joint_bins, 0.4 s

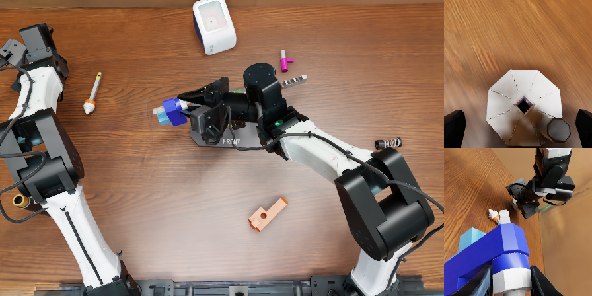R joints 30 113 66 25 -45 -70, 387 114 172, 23 94 -24, 61 6 79, 28. L joints 19 140 107 -21 -29 -34, 537 516 37, 33 62 -71, 88 -47 -1, 84. Camera 49 44 896, 31 -1 -95, -2 -100 0

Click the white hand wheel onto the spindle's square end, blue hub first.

128 128 127 129 128 128 0 131 136 135 130 130 130 219
